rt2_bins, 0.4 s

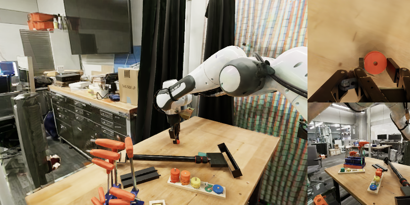R 676 -270 28, -13 -7 -99, -37 93 -1, 36. Camera 132 450 497, 68 -68 -26, -71 -71 -1

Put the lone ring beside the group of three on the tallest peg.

0 96 170 166 127 118 131 255
